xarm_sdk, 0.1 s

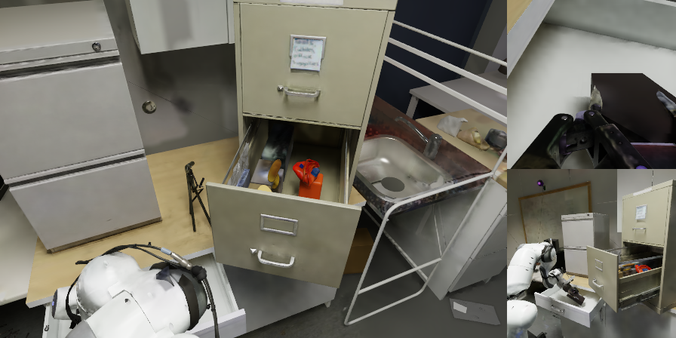R 569 97 -57, 17 -77 -61, -96 -26 6, 55. Camera -53 4 929, 75 -23 -63, -30 -95 -1
arm.set_servo_cartesian([568.5, 97.3, -57.1, 174.1, -52.2, -70.0])
arm.set_gripper_position(530)

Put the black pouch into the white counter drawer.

arm.set_servo_cartesian([565.3, 96.1, -56.9, 173.7, -52.1, -69.5])
arm.set_gripper_position(159)
